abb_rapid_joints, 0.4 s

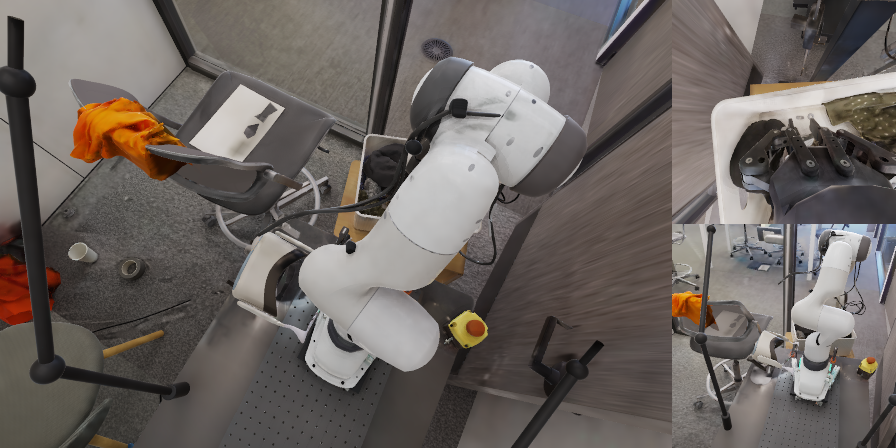R joints -10 34 3 -131 -24 144 3, 415 -68 153, -34 -16 -93, -21 97 -9, 34. Camera -97 3 1165, 31 17 -93, 48 -88 0
MoveAbsJ [-9.8,34.0,3.0,-130.7,-24.0,144.1,2.9], vmax, fine, tool0;
g_MoveTo 34.2;

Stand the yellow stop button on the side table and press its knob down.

MoveAbsJ [-14.6,13.7,6.6,-138.3,-14.1,130.9,-6.0], vmax, fine, tool0;
g_MoveTo 33.5;
